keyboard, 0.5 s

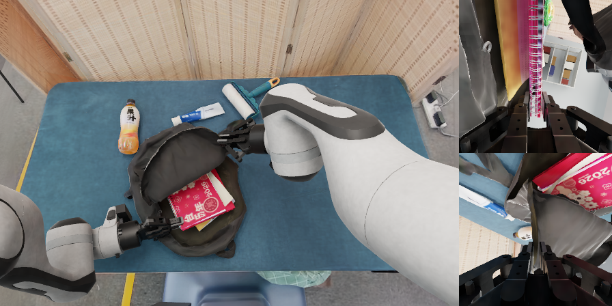R -27 660 325, -77 57 27, -35 -3 -94, 9. L -173 787 117, 95 15 27, 9 -97 24, 14. Camera 863, -2 92 40, 100 2 0

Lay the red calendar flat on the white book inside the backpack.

R> r1 x9 L> d5 f13 s2 e1 j15 x14
